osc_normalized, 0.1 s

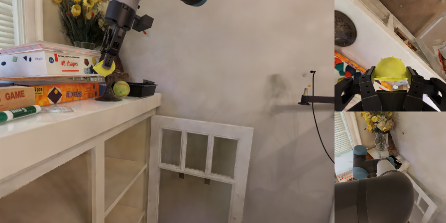R 622 -271 120, 26 13 -96, -47 89 0, 53. Camera 458 325 103, -2 -98 -18, -100 1 6

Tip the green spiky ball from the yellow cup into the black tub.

[-0.002, 0.164, -0.043, 0.007, -0.013, -0.065, 0.70]
